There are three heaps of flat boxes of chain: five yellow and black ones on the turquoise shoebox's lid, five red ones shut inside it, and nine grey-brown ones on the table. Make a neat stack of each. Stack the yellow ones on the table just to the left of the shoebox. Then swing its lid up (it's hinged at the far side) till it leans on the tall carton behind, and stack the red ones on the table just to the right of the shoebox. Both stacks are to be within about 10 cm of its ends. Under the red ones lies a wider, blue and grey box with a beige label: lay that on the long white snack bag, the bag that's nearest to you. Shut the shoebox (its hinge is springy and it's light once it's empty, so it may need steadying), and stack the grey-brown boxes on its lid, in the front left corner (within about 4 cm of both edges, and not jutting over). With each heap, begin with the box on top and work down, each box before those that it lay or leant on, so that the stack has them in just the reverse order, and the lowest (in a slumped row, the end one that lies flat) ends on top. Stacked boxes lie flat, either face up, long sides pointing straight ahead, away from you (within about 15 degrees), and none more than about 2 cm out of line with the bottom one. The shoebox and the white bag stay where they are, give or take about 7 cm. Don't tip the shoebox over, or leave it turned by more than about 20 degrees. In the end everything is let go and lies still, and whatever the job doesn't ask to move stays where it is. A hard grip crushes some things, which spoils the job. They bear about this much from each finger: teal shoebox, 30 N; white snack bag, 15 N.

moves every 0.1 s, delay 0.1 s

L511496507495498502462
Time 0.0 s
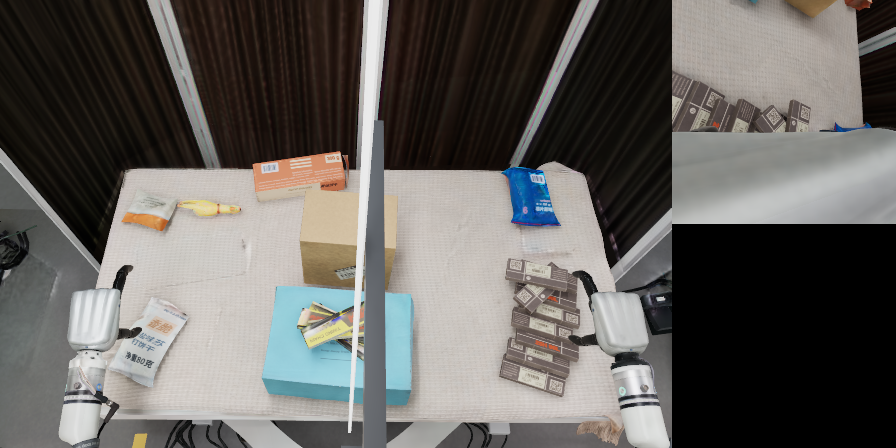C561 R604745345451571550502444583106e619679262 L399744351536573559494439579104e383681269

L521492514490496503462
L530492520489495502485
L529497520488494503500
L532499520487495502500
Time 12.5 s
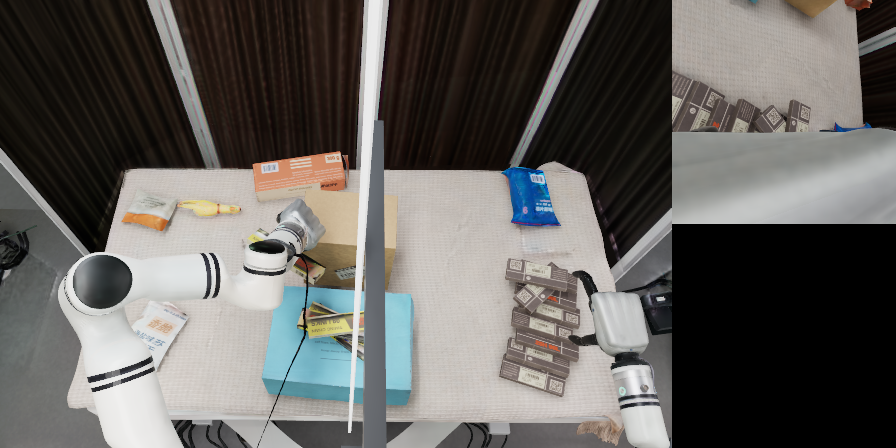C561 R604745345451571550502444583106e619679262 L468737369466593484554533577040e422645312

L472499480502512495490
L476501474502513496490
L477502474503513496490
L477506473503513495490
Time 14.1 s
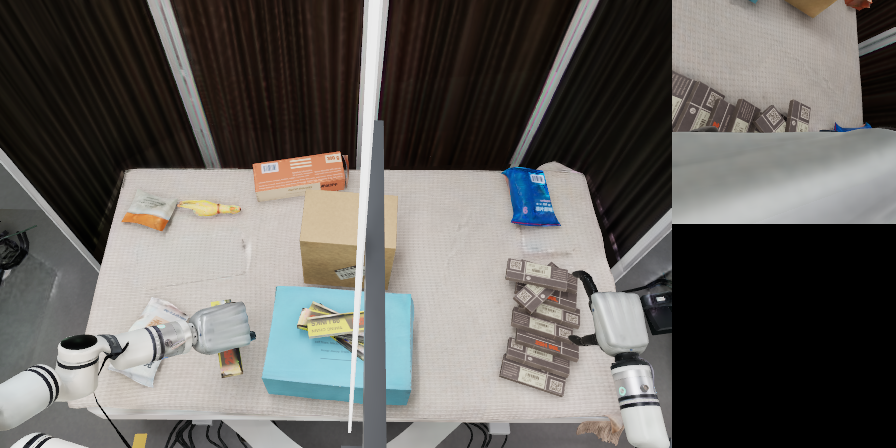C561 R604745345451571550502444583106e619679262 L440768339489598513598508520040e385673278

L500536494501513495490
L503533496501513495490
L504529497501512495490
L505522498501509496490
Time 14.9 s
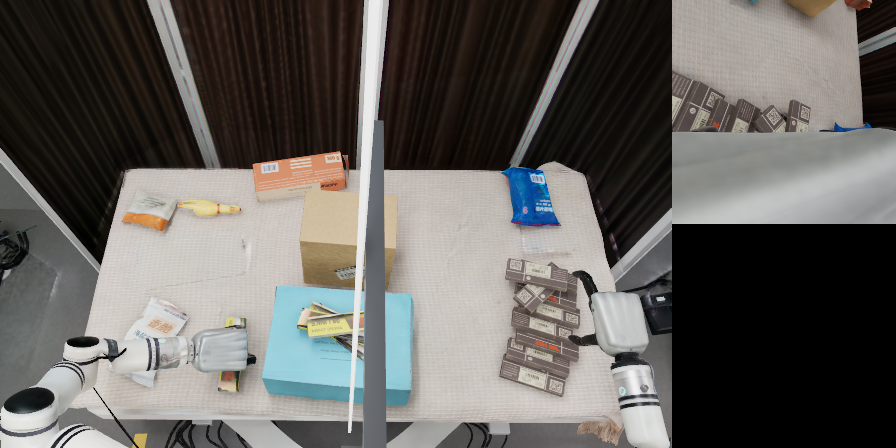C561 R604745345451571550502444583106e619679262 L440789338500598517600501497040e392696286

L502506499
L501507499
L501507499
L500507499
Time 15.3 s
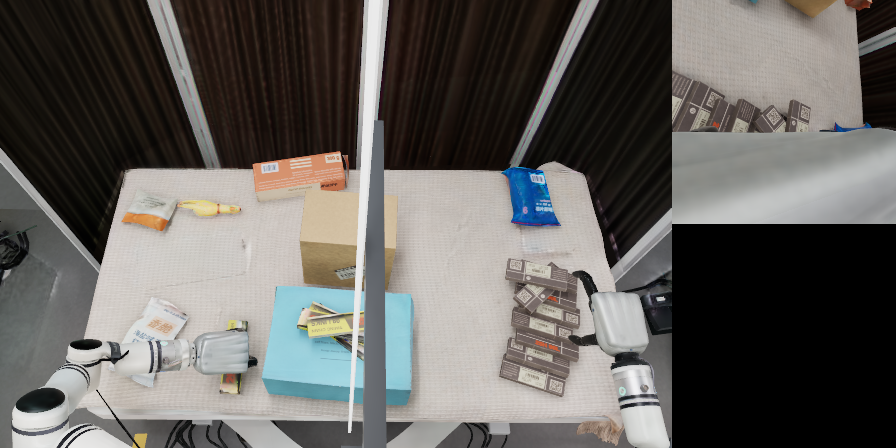C561 R604745345451571550502444583106e619679262 L440791338500598517600500497040e394699287

L501507499
L501505499
L501502499
hold
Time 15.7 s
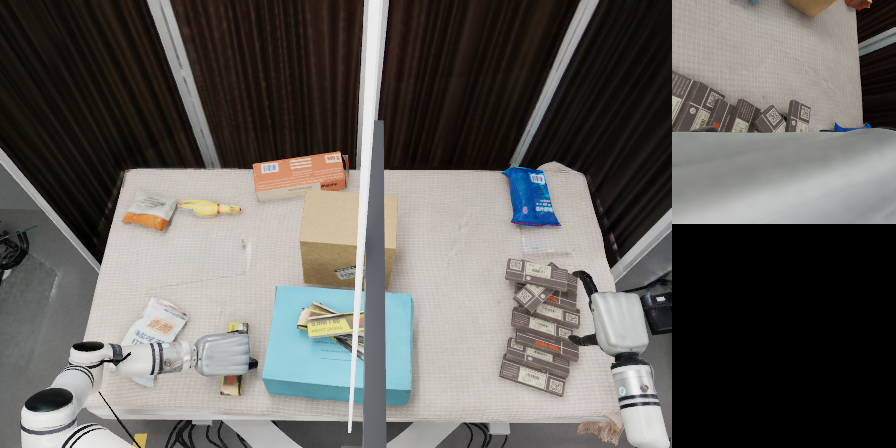C561 R604745345451571550502444583106e619679262 L440793338500599517600500497040e395701287

hold
hold
L500500500500501500523
L500500500500501500523
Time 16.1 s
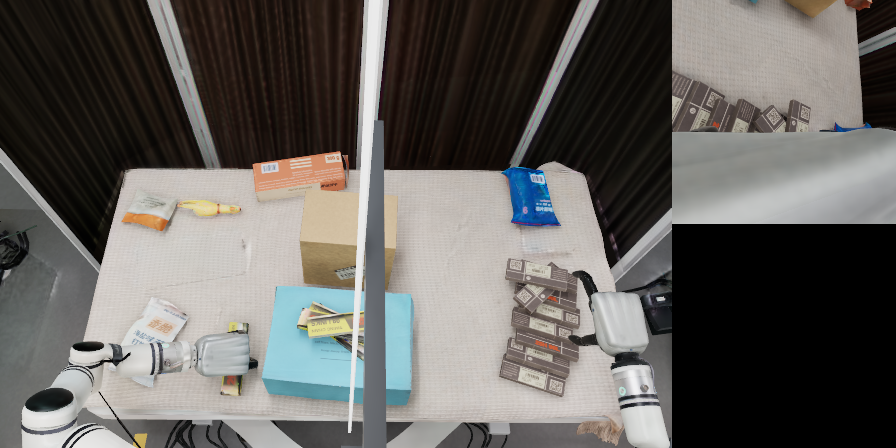C561 R604745345451571550502444583106e619679262 L440793338500599517600500497040e396701287

L501500500500500500515
L500500500500500500506
hold
hold
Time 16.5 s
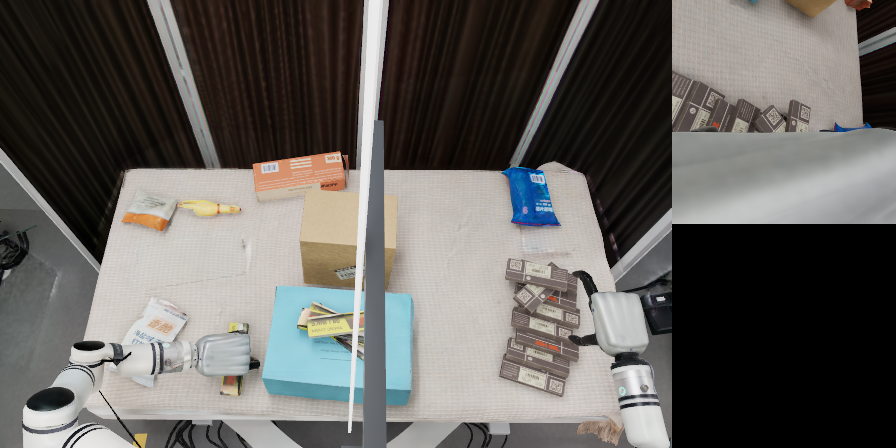C561 R604745345451571550502444583106e619679262 L440793338500599517600500496051e395701287

hold
L500482500500499501512
L500464500499497501512
L496452502499490503508
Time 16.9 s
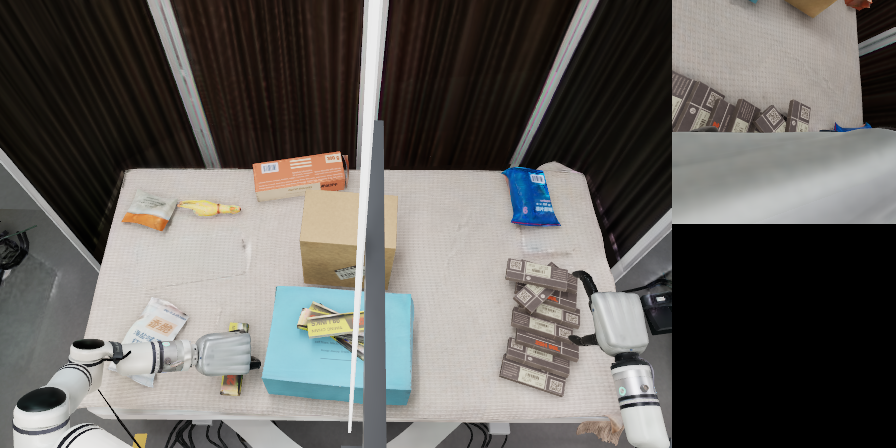C561 R604745345451571550502444583106e619679262 L441789337500599516600500497057e393696286

L495448503499484506505
L497444503499481507500
L497443506499480507500
L499442507498480507500
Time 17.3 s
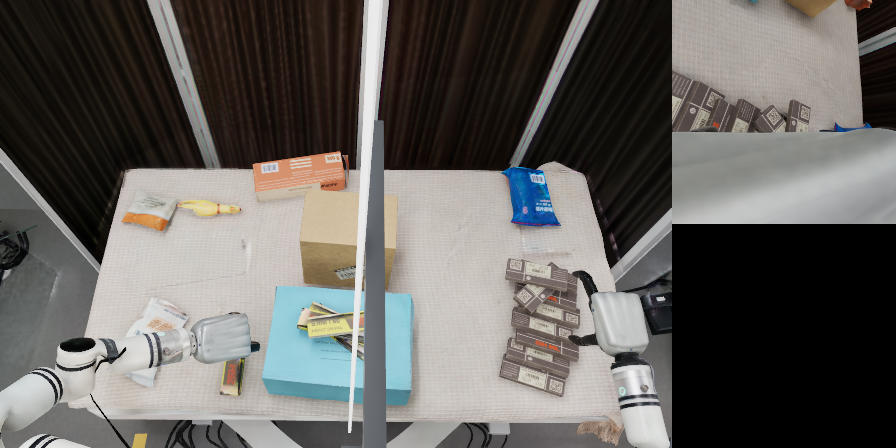C561 R604745345451571550502444583106e619679262 L442767337491599513598506517059e385673277

L501442509498480507500
L505443512499480507500e512445495
L508445514499480508500
L512449516499482507500
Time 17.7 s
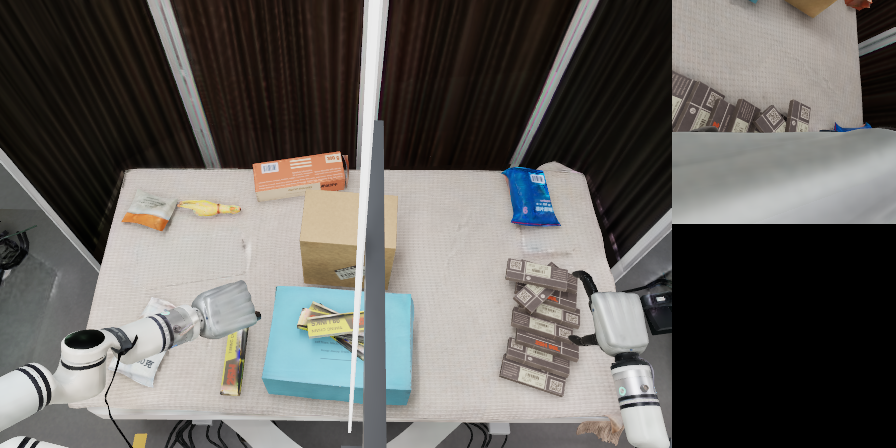C561 R604745345451571550502444583106e619679262 L444744341480598505588515544059e388650274

L514453518499484507500
L516462519499487506500
L517469518500489505500
L518475518499489504500
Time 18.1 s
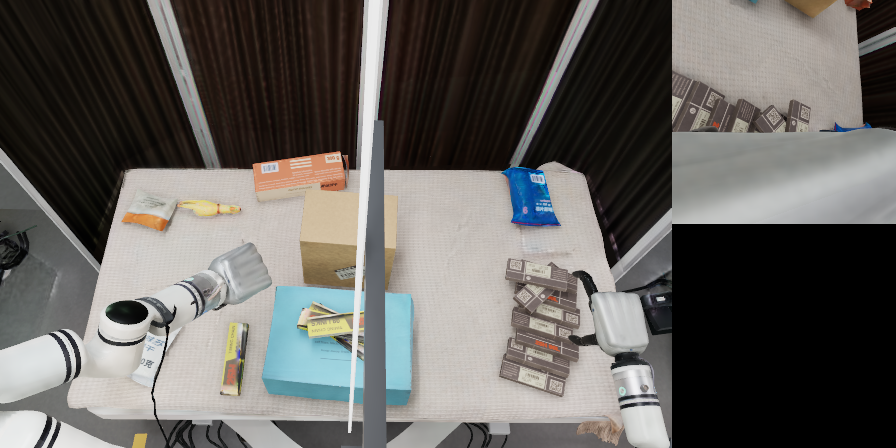C561 R604745345451571550502444583106e619679262 L451726348471596497574524563060e404629281

L520476520499488504500e547471516
L524480521499488503500e545479519
L526481524500488504500e541488523
L529486524499488503500
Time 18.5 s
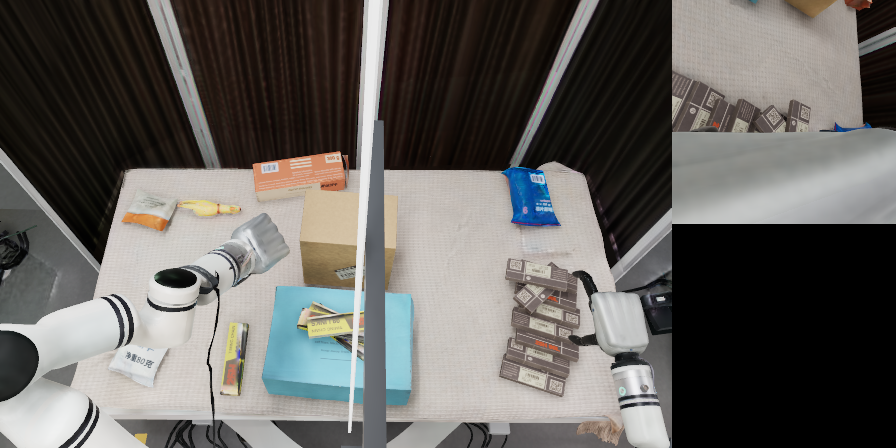C561 R604745345451571550502444583106e619679262 L460717357467594491561528574060e420622289

L527493521498488503500
L526498522498488503500
L527500521498489504500
L530501517498489504500
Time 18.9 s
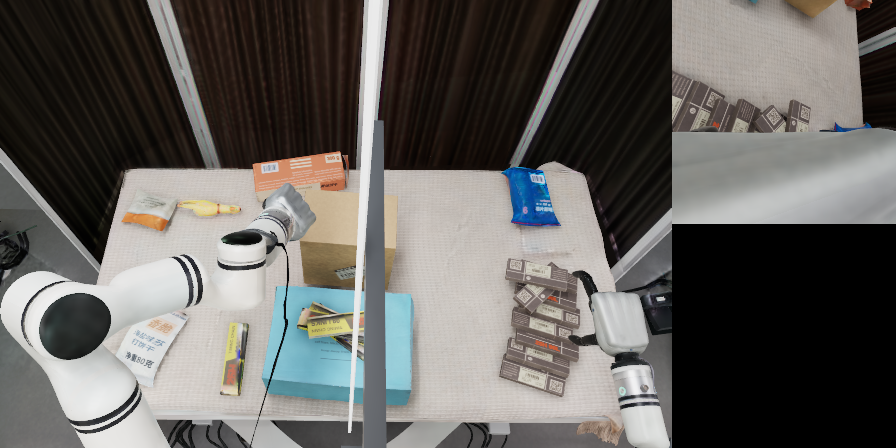C561 R604745345451571550502444583106e619679262 L470715367465592484547532583060e435623299

L533502512498489503500
L534502500500490502500
L533502489502491501500
L527501478504492501500
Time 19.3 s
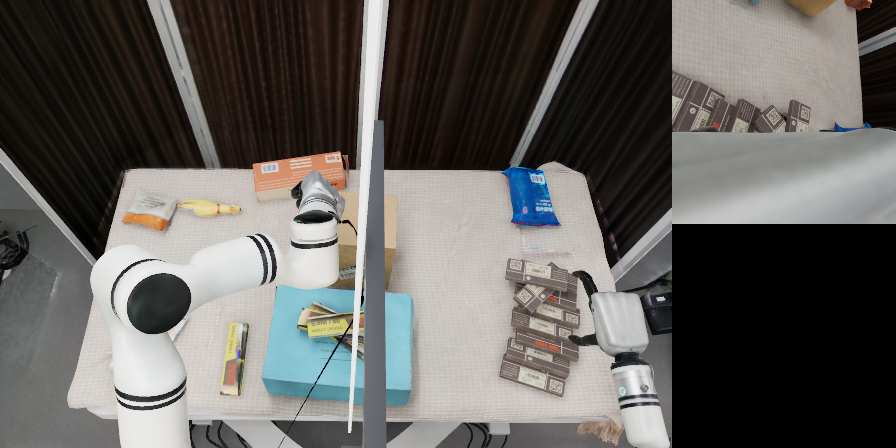C561 R604745345451571550502444583106e619679262 L484715368466592479533533589060e451627304

L522500474505492501500
L518499471506494502500
L517499470506494502500
L516500469506493502500e526502492
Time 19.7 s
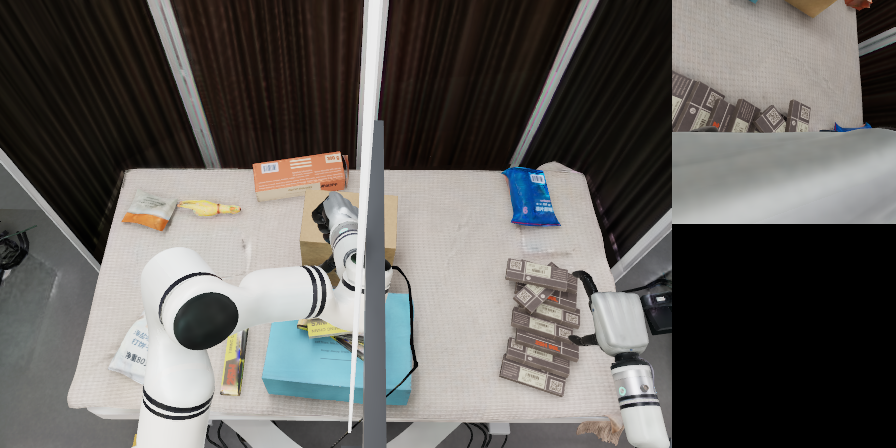C561 R604745345451571550502444583106e619679262 L492715356469593483522525594060e463627301

L517501469506492501500e527505492
L513513476505493501500
L510524482505493501500
L504532489506493501500
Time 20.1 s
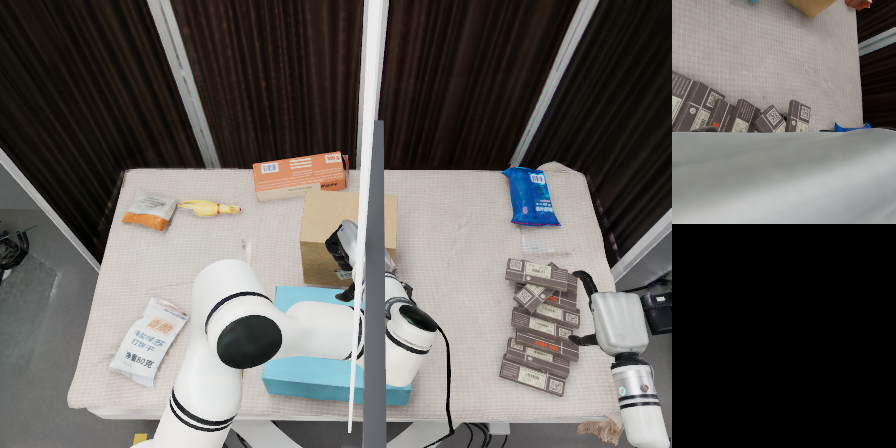C561 R604745345451571550502444583106e619679262 L498720346471595486511518598060e475630298

L503533494506493501500
L500535497505493501500
L500535497506492501500
L499532498505493501500
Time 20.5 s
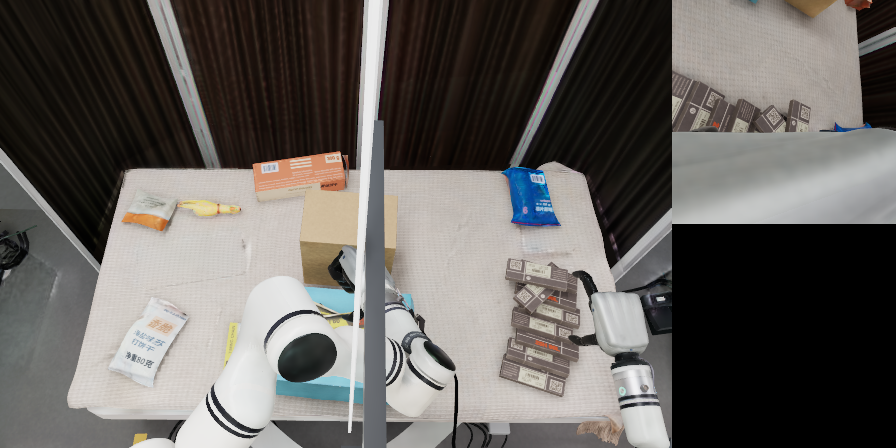C561 R604745345451571550502444583106e619679262 L499734344473596491499509600060e486641298

L499527498504495501500e517530503
L499522500504495501500e512526503
L499513499502497501500
L500510499501498500500
